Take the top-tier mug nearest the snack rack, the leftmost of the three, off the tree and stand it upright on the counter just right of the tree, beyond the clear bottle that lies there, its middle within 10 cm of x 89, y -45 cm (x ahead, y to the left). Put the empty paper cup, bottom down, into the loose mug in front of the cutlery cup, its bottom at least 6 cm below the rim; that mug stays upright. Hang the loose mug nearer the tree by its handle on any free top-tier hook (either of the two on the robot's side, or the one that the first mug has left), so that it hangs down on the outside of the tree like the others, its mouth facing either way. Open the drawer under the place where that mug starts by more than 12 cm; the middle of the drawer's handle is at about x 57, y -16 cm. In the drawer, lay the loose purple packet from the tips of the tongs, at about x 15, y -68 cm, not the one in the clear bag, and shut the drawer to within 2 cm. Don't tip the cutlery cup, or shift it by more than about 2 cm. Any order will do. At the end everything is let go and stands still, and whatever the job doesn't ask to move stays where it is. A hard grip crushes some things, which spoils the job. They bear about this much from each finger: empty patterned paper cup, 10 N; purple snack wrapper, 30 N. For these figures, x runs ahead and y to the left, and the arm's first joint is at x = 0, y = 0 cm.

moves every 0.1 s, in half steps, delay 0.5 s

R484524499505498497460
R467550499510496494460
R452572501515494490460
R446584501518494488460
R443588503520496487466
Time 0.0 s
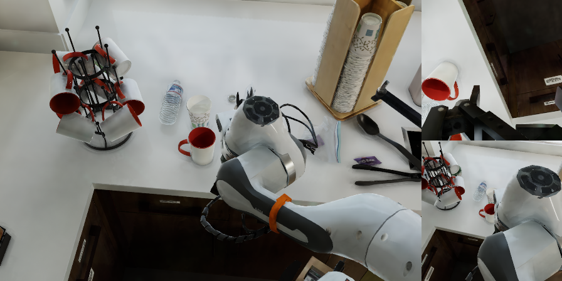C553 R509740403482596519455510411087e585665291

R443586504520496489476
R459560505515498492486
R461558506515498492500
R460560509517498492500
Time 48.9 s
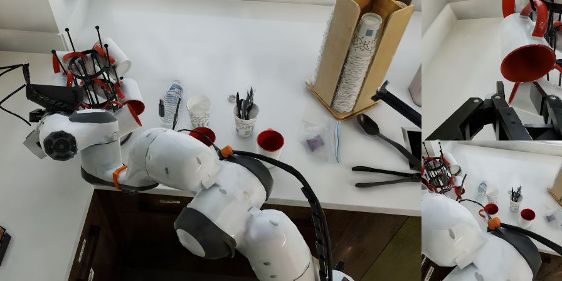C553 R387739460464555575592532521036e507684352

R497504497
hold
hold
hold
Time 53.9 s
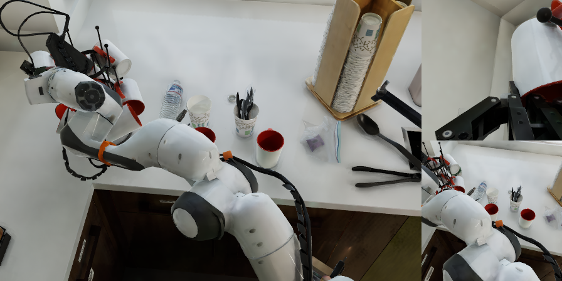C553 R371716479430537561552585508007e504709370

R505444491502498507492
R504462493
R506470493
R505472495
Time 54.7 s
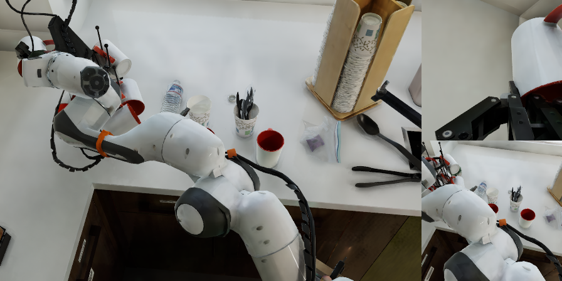C553 R371702478426532559542591504007e505706369

R502498494
R499506496
R499508496
R501504498
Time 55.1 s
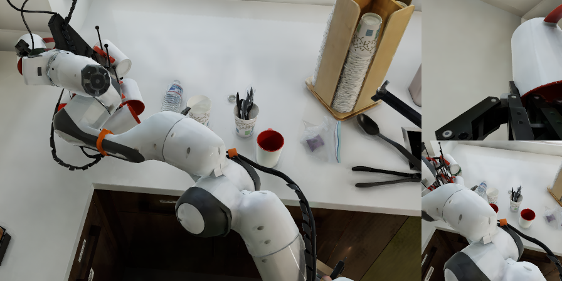C553 R372699478426531560542591505007e505705369

hold
hold
hold
hold
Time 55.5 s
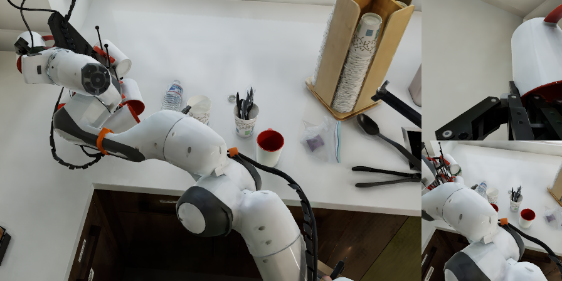C553 R372699477426530559542591506007e506704369

hold
hold
hold
hold
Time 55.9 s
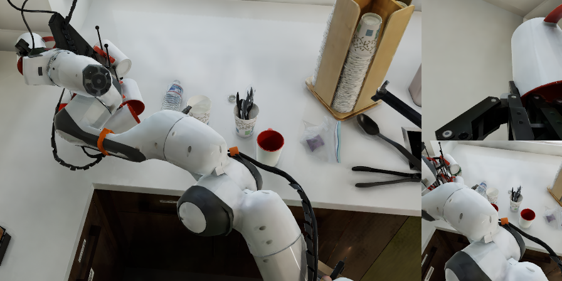C553 R372699477425530559541591506007e506704369

R510494474494508507492
R521488448488514513492
R532482424483520516492
R542480410479524517492
R552478405476526518492
R556480406476524518492
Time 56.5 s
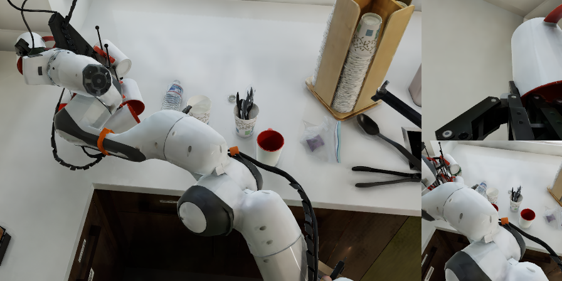C553 R372699476425529559540591506007e507701368

R567486409474526520492
R573492411473526523492
R559500423476520518492
R563506433476520520492
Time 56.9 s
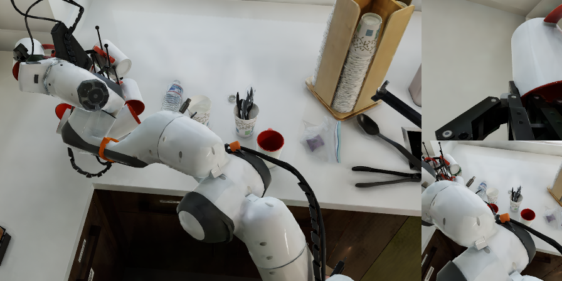C553 R375695467428526565530595495007e508689359

R566510442475522522492
R550510450481516517492
R549508460482514518492
R551506469482514518492
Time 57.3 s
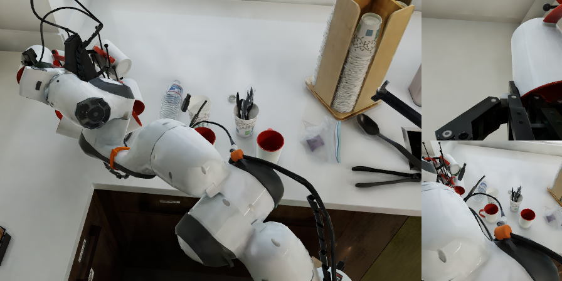C553 R386691458435526571517597481007e510676343

R552504477485514517492
R554500480485514517492
R551498481487514517492
R547494482487512517492
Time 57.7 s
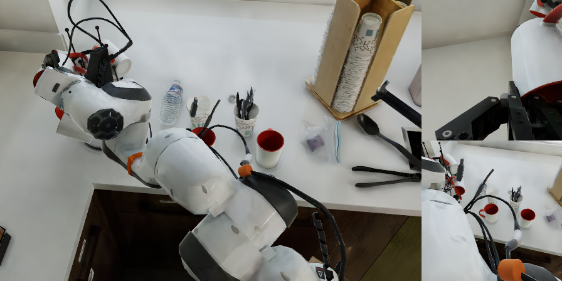C553 R399692456441527576502594467007e513669332

R543494487486512519492
R540494493486514519492
R533490495488512520492
R529490502488514520492
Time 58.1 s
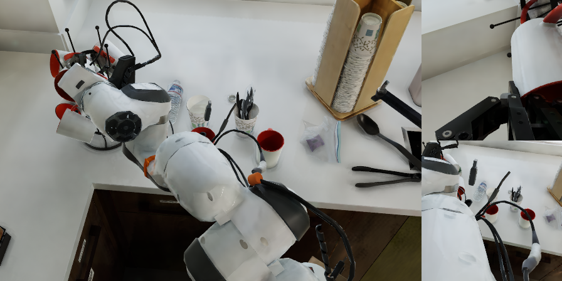C553 R415695459448530580486589458007e516666327

R524490509488514521492
R516488509488512520492
R514490516488514520492
R515492527488516520492
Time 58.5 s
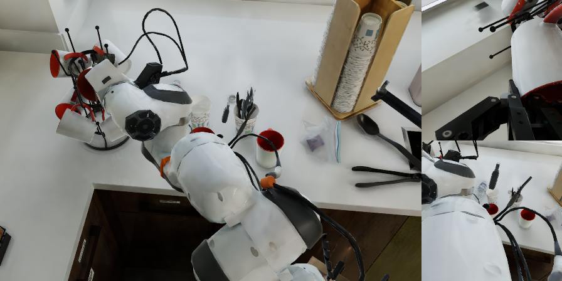C553 R429699463454533582471582451007e519664325

R512492532491516518492
R507498540489516518492
R504500545489516518492
R499502548487516517492
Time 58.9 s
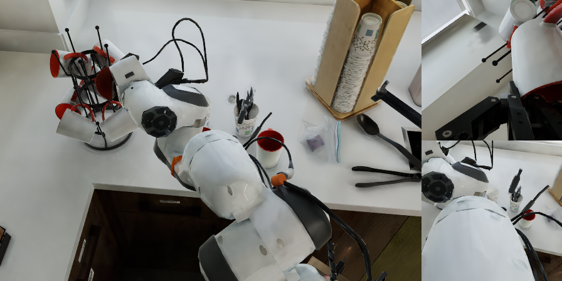C553 R441704468459537583456572447007e522663325

R497502553487516517492
R496500557487516517492
R495498561489516516492
R495502563487516515492
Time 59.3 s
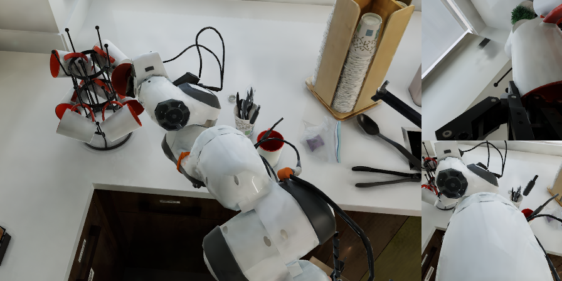C553 R451709475464540584442561446007e524663329

R494506567488516513492
R493512569488514513492
R490520572486516513492
R486530577484516512492
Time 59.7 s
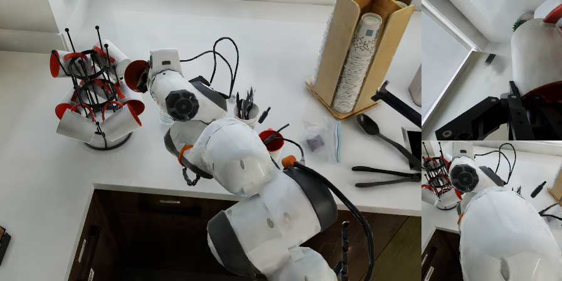C553 R459716484469544584428547448007e526664336

R481534576485514510492
R471542579484514512492
R466550582484516514492
R461550578484514514492
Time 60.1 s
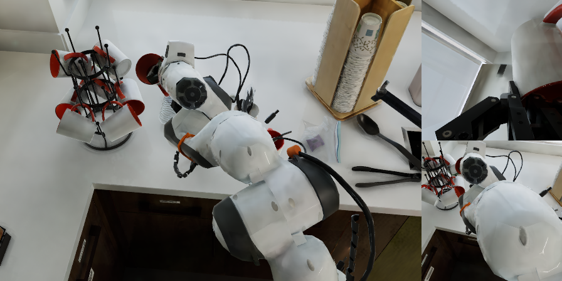C553 R467720493473549583418533454007e528666343

R452556580483514516492
R446562580482516518492
R445560578482516518492
R438566578482516518492
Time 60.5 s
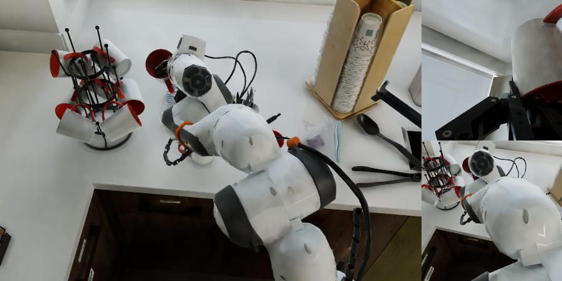C553 R473727502477554581410520461007e528670350

R432570578482516520492
R428570577481516522492
R426574577481516522492
R426576577481516522492
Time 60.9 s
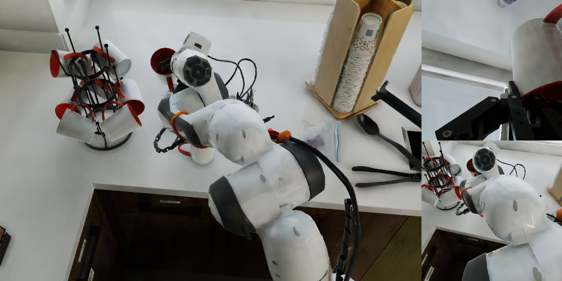C553 R475737511480560578405507470007e525676358

R427574575484516520492
R421580565487512517492
R415584557490508514492
R415578544493504510492
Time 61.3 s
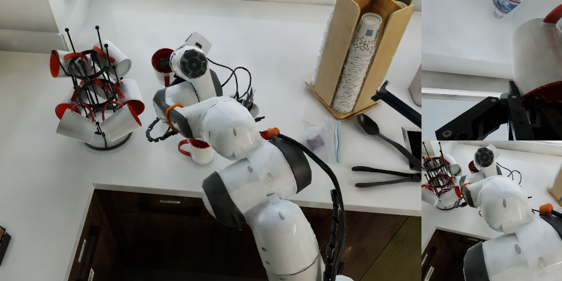C553 R473747519482565573402495481007e522686367

R412582533496500507492
R412586525
R423568515
R431568509
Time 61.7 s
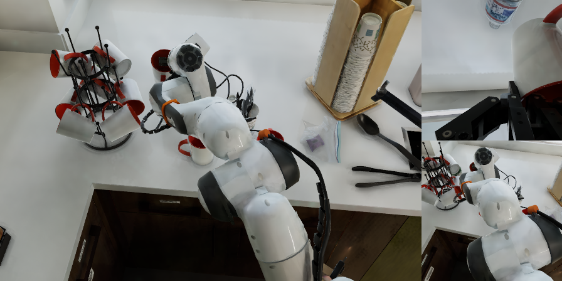C553 R470759528483570570401485491007e519699375

R438568505
R445550503
R448552502
R448550500
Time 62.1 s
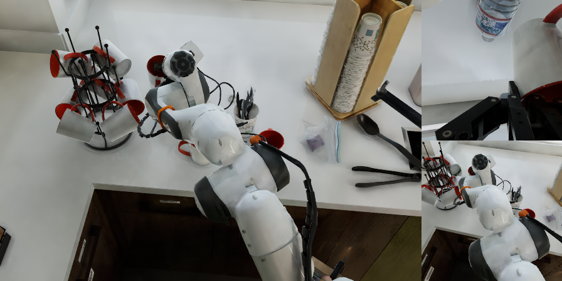C553 R465770531483570569402483493007e517710380

R446550499502496501492
R449538498
R448534500
R450528500
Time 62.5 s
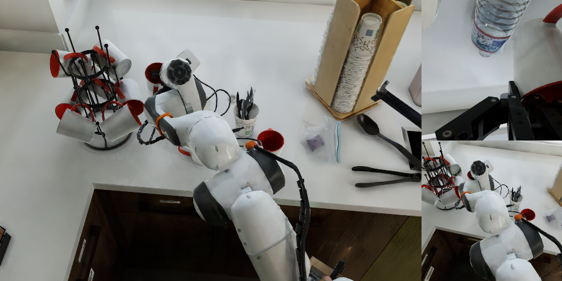C553 R463778532483571569402483493007e516718382

R450526500
R452526499
R455524498
R455524498
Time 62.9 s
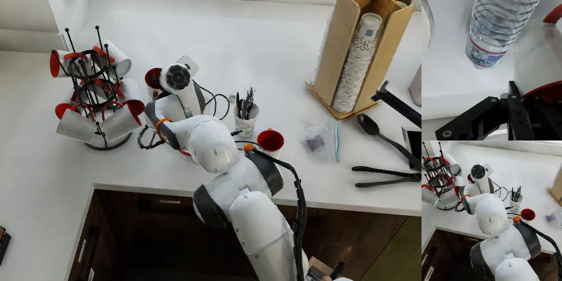C553 R462784532484572568402484494007e516722382

R455520498
R455518498
R455518498
R455518498
